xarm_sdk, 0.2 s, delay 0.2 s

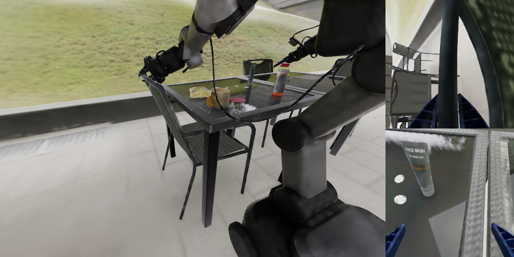R 433 -307 145, 78 23 -58, 26 -96 -3, 102. L 453 597 138, 59 70 -40, 2 -51 -86, 21. Camera -294 635 249, 81 -32 -49, -38 -92 -2
right.set_servo_cartesian([433.0, -306.8, 144.8, -177.1, -54.7, 12.9])
right.set_gripper_position(850)
left.set_servo_cartesian([452.6, 597.4, 137.9, -115.3, -18.6, -31.8])
left.set_gripper_position(174)

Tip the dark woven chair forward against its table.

left.set_servo_cartesian([451.8, 603.9, 134.1, -115.0, -18.4, -31.6])
left.set_gripper_position(0)
